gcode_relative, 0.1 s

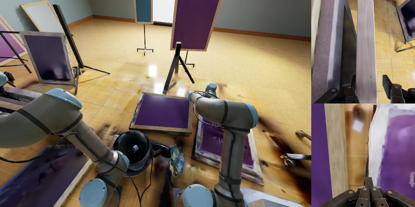R 724 -458 144, 1 0 -100, -20 -98 0, 0. L 475 852 569, 34 31 -89, 93 -21 29, 50. Camera -109 -35 1099, 70 1 -72, 4 -100 2

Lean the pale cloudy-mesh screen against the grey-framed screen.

T1 G91 G1 X0.0 Y0.0 Z0.0 A0.0 B0.0 C0.0 S0.4
T2 G91 G1 X-4.7 Y0.8 Z2.6 A0.0 B0.0 C0.0 S50.3
